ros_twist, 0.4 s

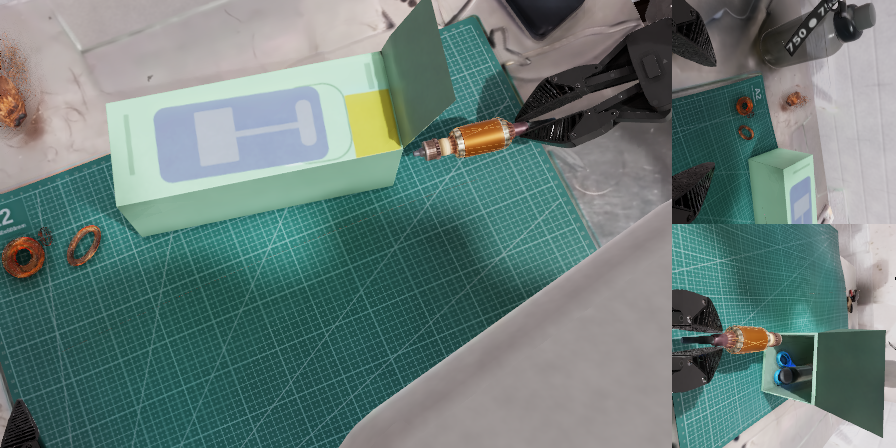R 361 -221 66, 8 86 -50, 100 -10 -1, 13. L 266 341 184, 78 -21 -59, -27 -96 -1, 92. Camera 152 64 826, 23 -8 -97, -33 -94 0

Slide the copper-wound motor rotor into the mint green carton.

right_twist: {linear: {x: 0.027, y: -0.003, z: -0.025}, angular: {x: 0.00, y: -0.01, z: -0.04}}
right_gripper: {position: 0.000}
left_twist: {linear: {x: 0.000, y: 0.000, z: 0.000}, angular: {x: 0.00, y: 0.00, z: 0.00}}
left_gripper: {position: 0.092}
